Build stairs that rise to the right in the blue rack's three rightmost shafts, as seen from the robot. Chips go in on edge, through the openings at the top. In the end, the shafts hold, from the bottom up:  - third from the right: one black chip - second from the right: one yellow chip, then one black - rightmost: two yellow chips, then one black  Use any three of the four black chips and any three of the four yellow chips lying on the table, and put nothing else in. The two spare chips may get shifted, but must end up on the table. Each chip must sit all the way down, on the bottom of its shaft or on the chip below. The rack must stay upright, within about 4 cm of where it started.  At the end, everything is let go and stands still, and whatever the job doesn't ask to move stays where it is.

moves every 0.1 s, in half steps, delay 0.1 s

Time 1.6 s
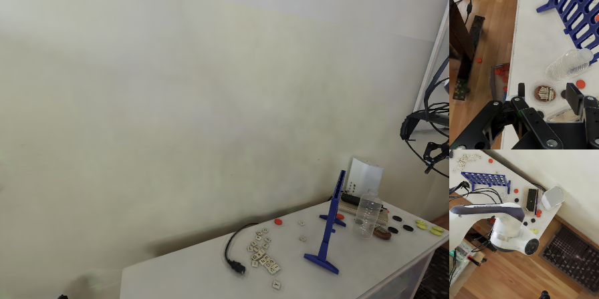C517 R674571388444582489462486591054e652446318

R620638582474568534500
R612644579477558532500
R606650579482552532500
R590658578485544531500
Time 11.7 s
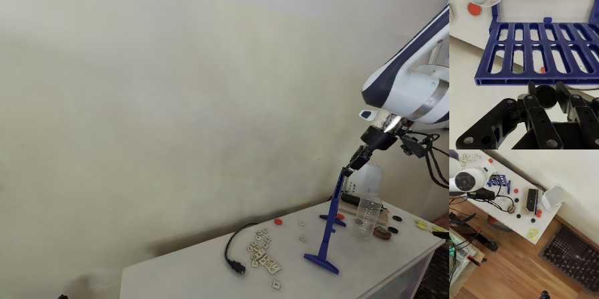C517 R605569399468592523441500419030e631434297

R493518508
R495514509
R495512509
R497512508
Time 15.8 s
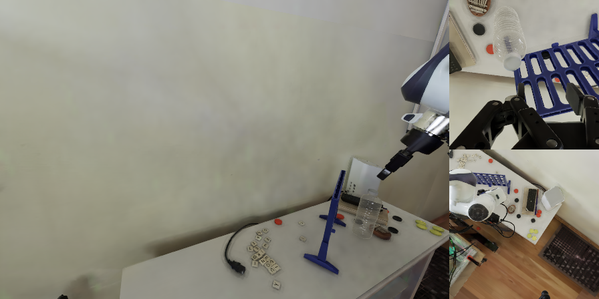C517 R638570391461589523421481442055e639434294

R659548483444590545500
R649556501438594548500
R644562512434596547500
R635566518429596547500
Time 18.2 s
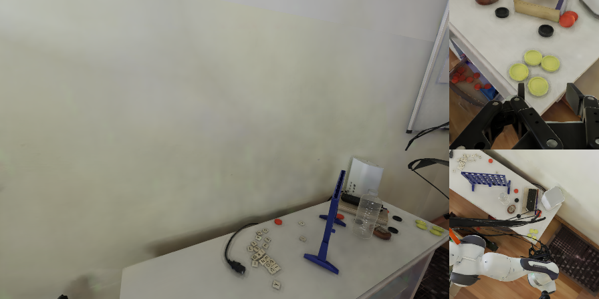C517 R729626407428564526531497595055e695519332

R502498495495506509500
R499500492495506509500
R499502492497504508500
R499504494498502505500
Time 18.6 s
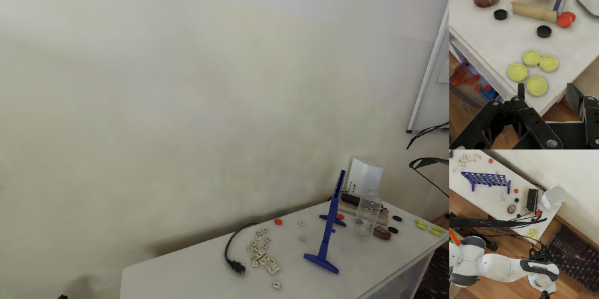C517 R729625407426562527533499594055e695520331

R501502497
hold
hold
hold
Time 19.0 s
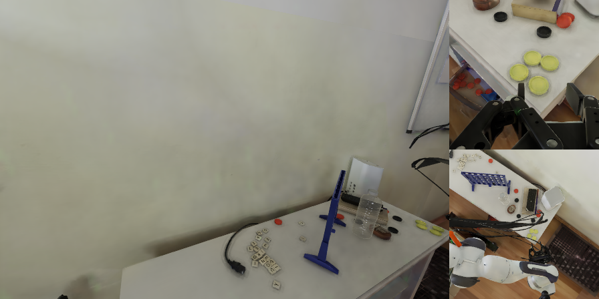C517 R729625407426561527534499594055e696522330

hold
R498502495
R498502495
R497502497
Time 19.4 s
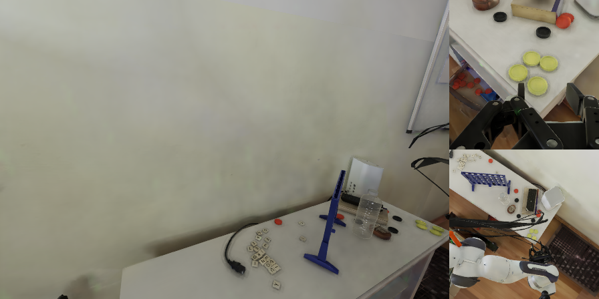C517 R729625407426561527533499594055e696522330

hold
hold
hold
hold
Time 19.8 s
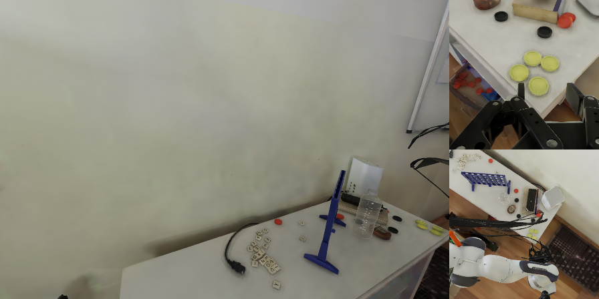C517 R729626407426561526533500594055e696522330

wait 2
R489510500
R477522504
R467532509
R463540515
R465538516
R472532515
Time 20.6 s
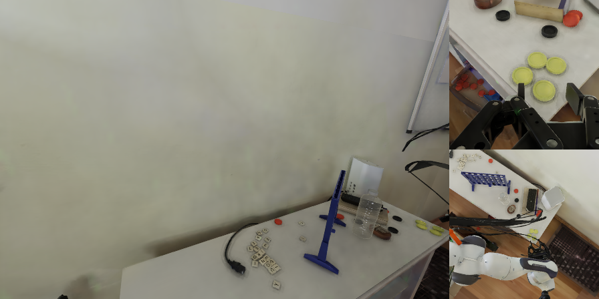C517 R723630407425562524532502595055e694522332

R483526512
R492520510
R498516510505502498500
R501514508505502498500
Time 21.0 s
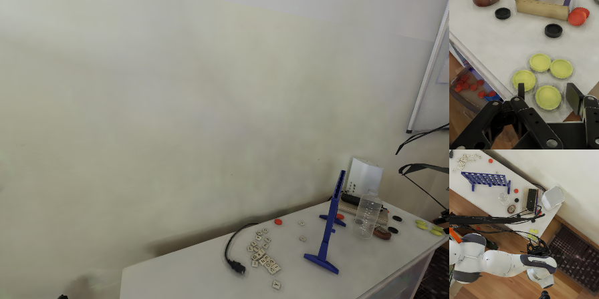C517 R721633408425562524532502595055e693522333

R502514510506502499500
R502514510506502499500
R502512510506502499500
R505510511505502498500
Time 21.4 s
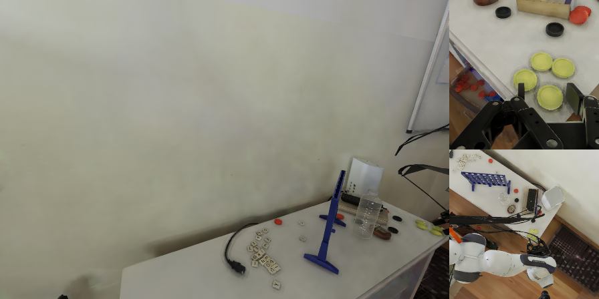C517 R720634407425562523532503595055e693523333

R508508512505502498500
R508506512507502497500
R506506513505502498500
R505506511506502499500
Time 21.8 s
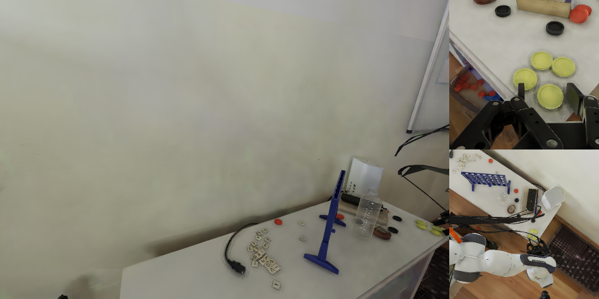C517 R720634408425562524532502595055e693523333

R504504509
R503504507
R504502505
R503502503
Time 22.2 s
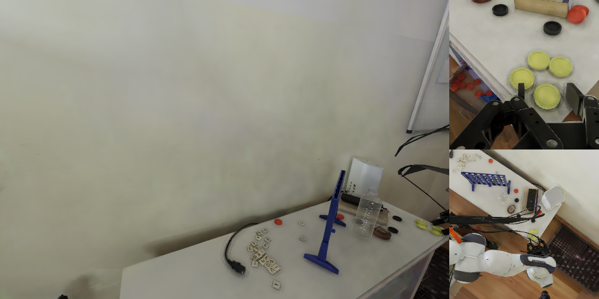C517 R721635409426562526533500595055e693523333

hold
hold
hold
hold
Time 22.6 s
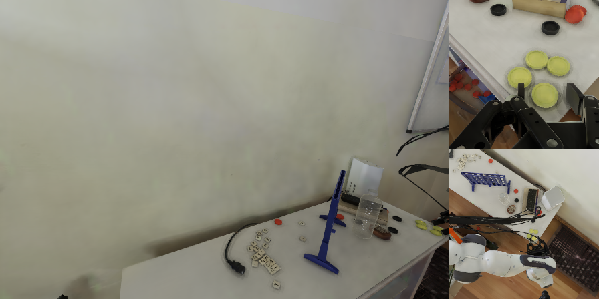C517 R721635409426561526533499594055e693524333

hold
hold
R497502499498500501460
R499502498498500501460
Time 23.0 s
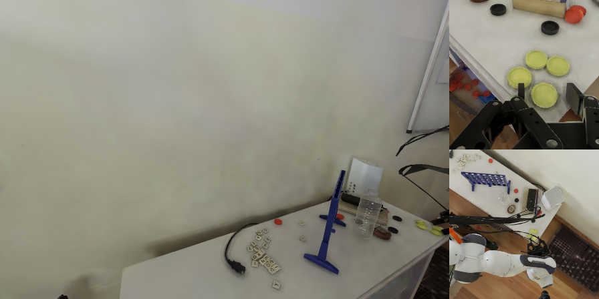C517 R721635409426561526533499594052e693524333

R499502498497500499460
R497504499497500499460
R497506499497500499469
R497506499497500499470
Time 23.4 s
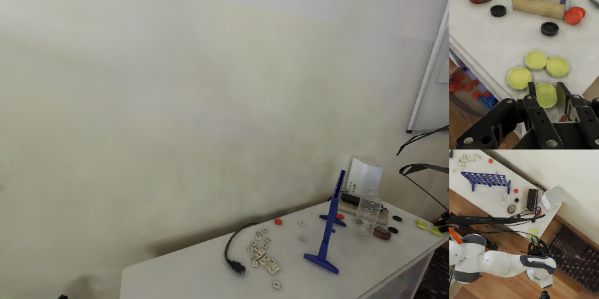C517 R721634409425561527533499594031e693524333

R492484497497500499470
R486464498
R463414495509488491490
R441366491519476485490
R409328484535460475490
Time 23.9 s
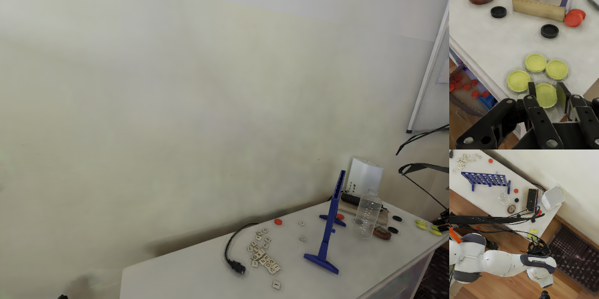C517 R719630411426562527529494595031e691516335

R383308469543448469490
R357316446552434464490
R332336420554424460490
R319372395559418460490
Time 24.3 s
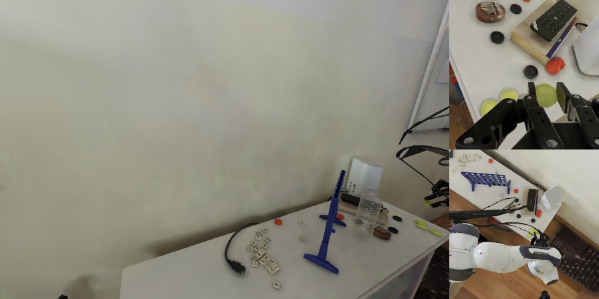C517 R709603419433570525496463593031e681488338

R317398381559412460490
R323414380562408461490
R339410397567404459490
R352402415568400456490
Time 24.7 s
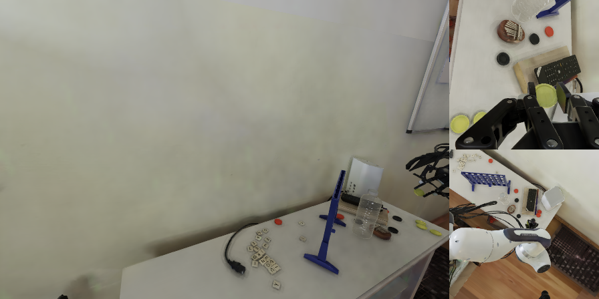C517 R687593411438576519450443565031e666464333

R361398425570398455490
R361400431569396454490
R359406432569394454490
R353408432566392451490
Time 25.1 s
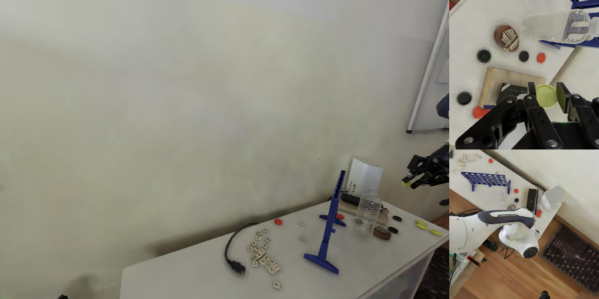C517 R669581408447583519417445510031e654448321

R346410431563390450490
R333414437559394451490
R326416440555398451490
R321432449547410454490
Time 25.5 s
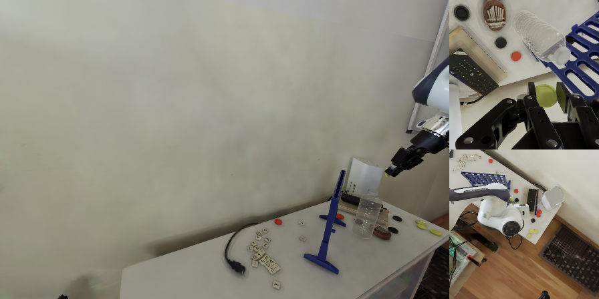C517 R645570407457588520417471452031e643438308

R321446458541418460490
R343472468530438469490
R366496479522454475490
R416516483512472483490
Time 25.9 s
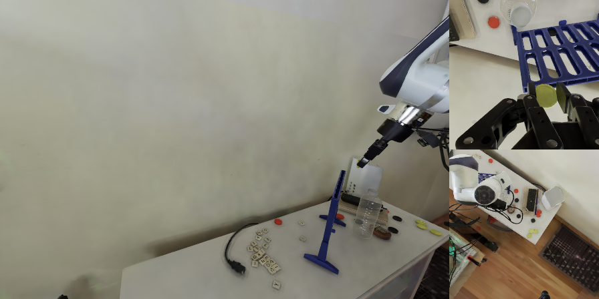C517 R616564407464590524435494424031e635435300

R452526486508482488490
R486524484503490492490
R502516484502492495490
R506506484502492495490
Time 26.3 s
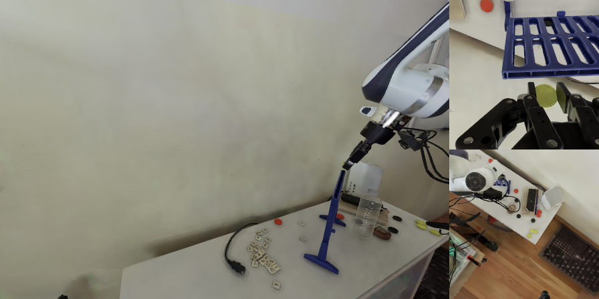C517 R610567407466591524438498421031e633435301

R504500485503492497490
R502496486503492497490
R502496486503492497490
R502498486501494497490
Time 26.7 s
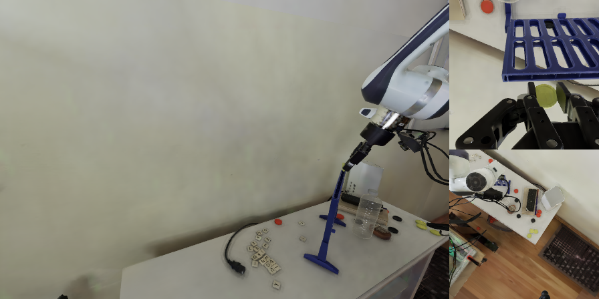C517 R610567407467591524439499420031e633436302

R502498486
R502498486
R502496486
R501494488
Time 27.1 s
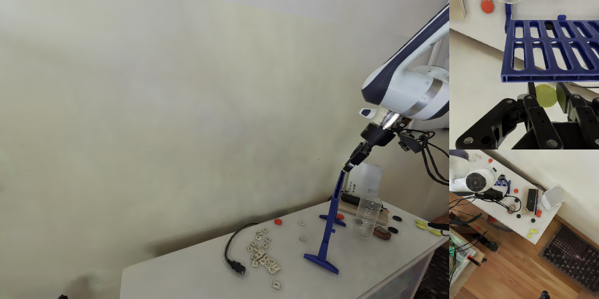C517 R610568406467591523441499419031e633435301

R501494493
R500496496
hold
hold
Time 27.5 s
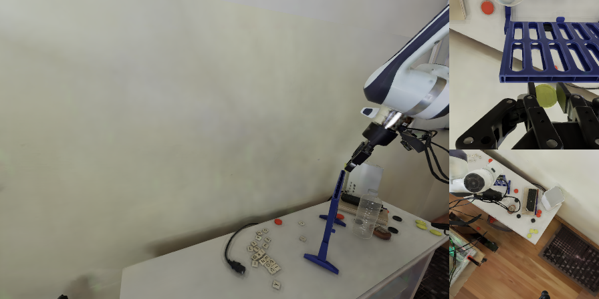C517 R611567405467591524441500419031e633435300

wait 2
R496510506
R495518509
R493524510
R492530512
R491530515
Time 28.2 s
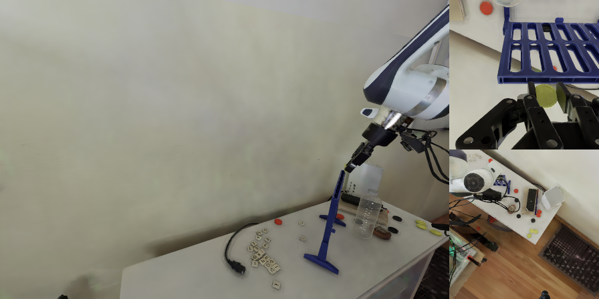C517 R610568404467592523442499419031e633435301

R490528518
R489524518
R489520520
R492518521
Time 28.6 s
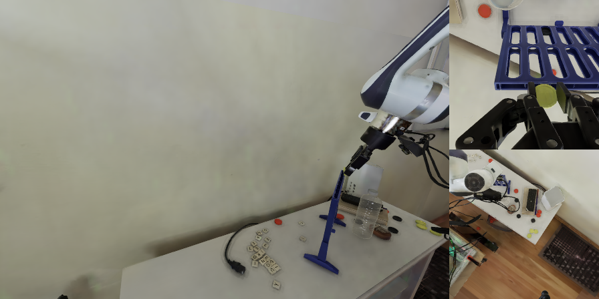C517 R610571404468592522442500419031e633436302

R492518521
R492514521
R492512521
R494512520
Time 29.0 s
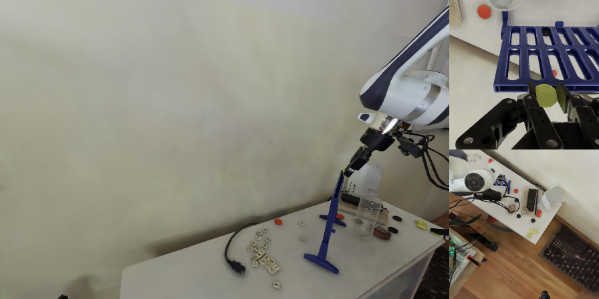C517 R610572404468592522441500419031e632436303

R494512520
R494512520
R495512518
R497510512
R499510507
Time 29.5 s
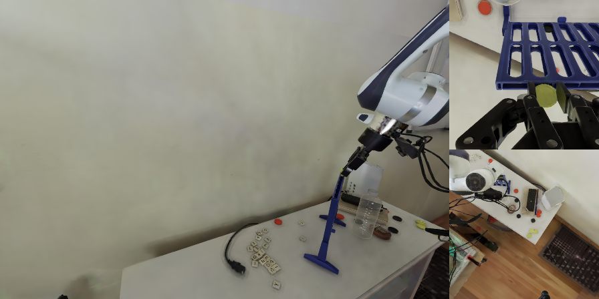C517 R609573406467592523441499419031e632437305

R500502504
R499494503
R499494498
R501494497
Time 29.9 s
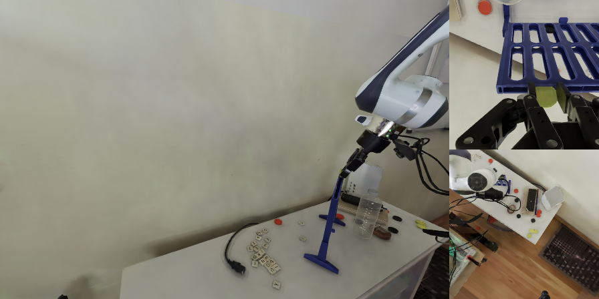C517 R609574407467592523441499419031e632437307

R501494497
R501494497500500500514
R501494497500500500514
R501494497500500500514
R501494497500500500507
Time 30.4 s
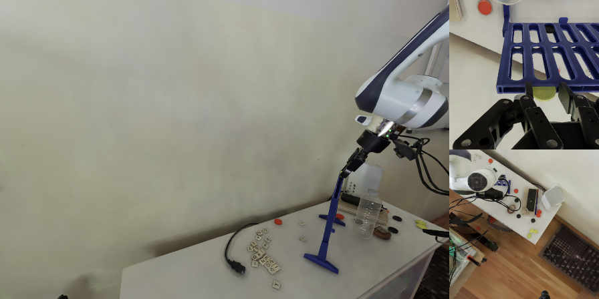C517 R609574407467592523441499419045e632437307

R501494497
R501494497
R512480492500500500510
R523466487500500500510
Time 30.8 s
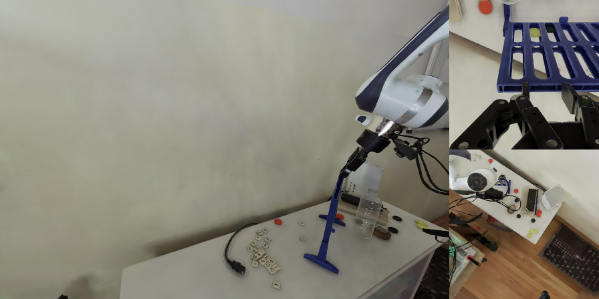C517 R609573407467591524441500419047e633437306

R573460476494512507508
R617460463486524513500
R661482458473548523500
R678504461464566532500
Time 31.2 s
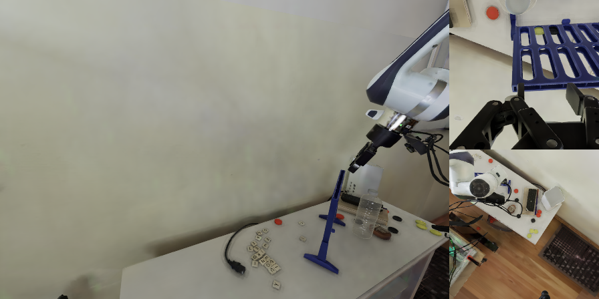C517 R622567406465590524433494426055e636436302

R669528472454584538500
R650542487448594545500
R626552507444600547500
R613560521441602549500
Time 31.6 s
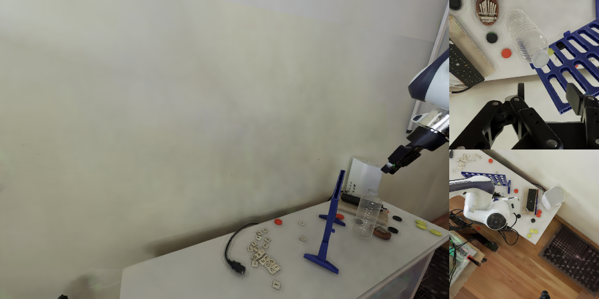C517 R648570401457587522412465466055e643437304

R601568529436602548500
R596570533434602549500
R594572534434600547500
R594572534432600548500
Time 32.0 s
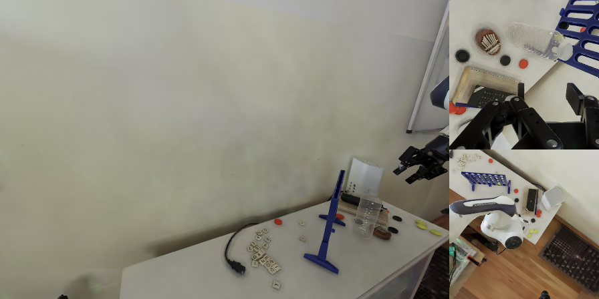C517 R662577404448582522422443525055e650443315

R594574534430598549500
R594576534429596552500
R597584535429594552500
R600590536427592553500
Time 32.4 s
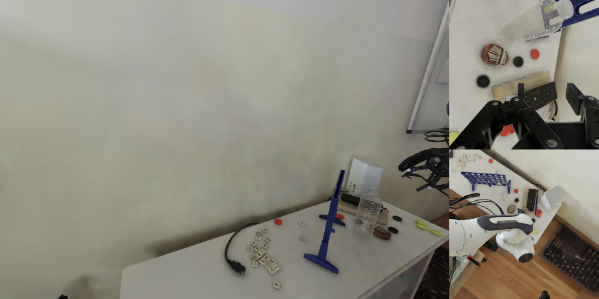C517 R676584408439575526462444574055e660453325

R608606539425590553500
R614618543424586556500
R613642546430578554500
R609662547433570552500
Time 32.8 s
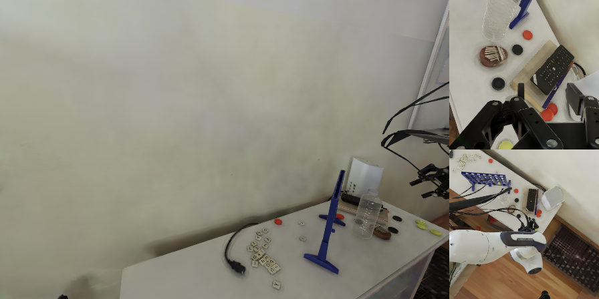C517 R692596413433568531514470594055e671470334

R575668545446552542500
R541668543458538532500
R506636537470522522500
R485602531481510515500
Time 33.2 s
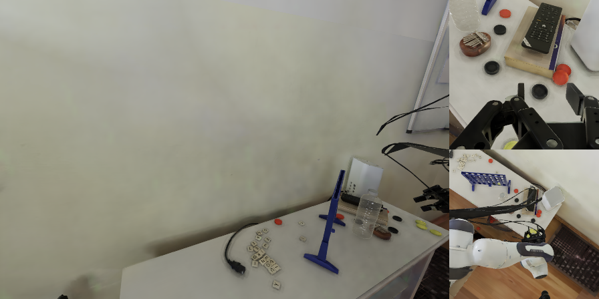C517 R702618418430563535539493592055e681490340

R486562522487504510500
R494534511490502507500
R499520503491502504500
R500516496491502504500
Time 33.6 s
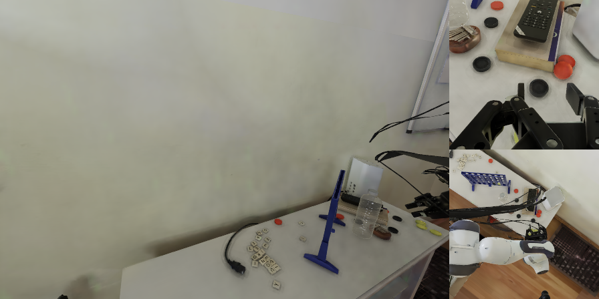C517 R700623422429562534540496591055e682499342

R497516493492502506500
R496518491492502506500
R498518490493500503500
R500516491
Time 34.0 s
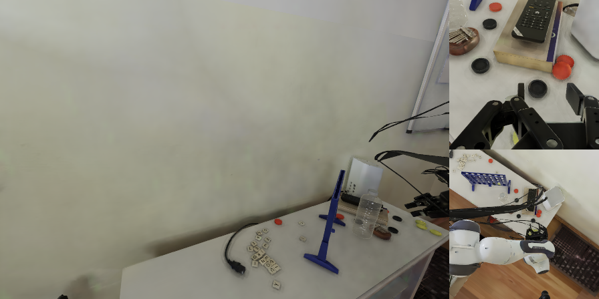C517 R700624422429562534541498591055e682500342

R501510493
R502504495
R501498497
hold
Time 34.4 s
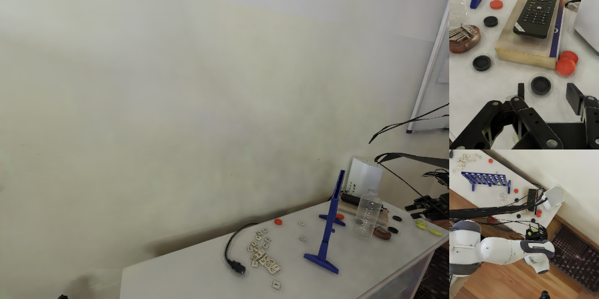C517 R700626421428561533541500591055e683502342

hold
hold
R498500496
R498500496
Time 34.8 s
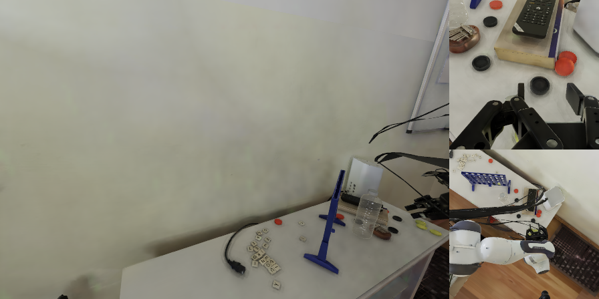C517 R700625421428562533541500591055e683502342

hold
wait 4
R489508505
R478520510
R468532517
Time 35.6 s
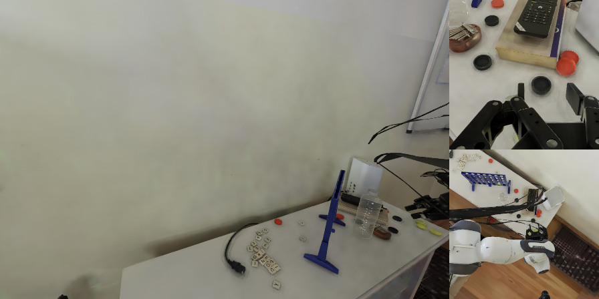C517 R699626421428562532540500592055e682502342

R463544519
R466546522
R473544523
R484536523503506501500
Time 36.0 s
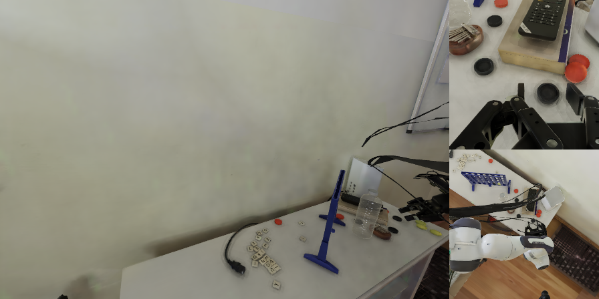C517 R693630422427562529538502592055e680504344

R493530523504508500500
R502524523504508500500
R504520523506508499500
R504518523506508499500
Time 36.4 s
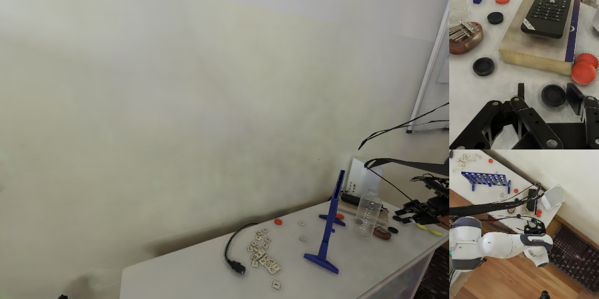C517 R692633422427563528538502593055e680505344

R504516523506508499500
R504516523506508499500
R504514523506508499500
R504514523506508499500
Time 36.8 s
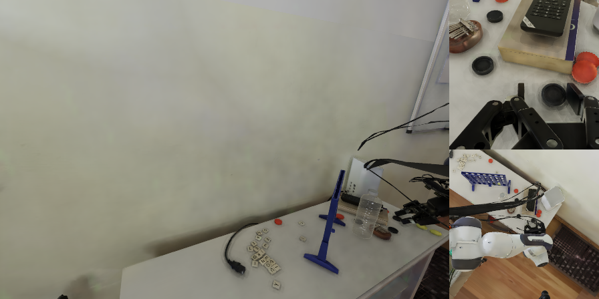C517 R692633422428563528538502592055e680506344

R504512523507508501500
R504512523505508502500
R504510518504506500500
R505508511
R505502506
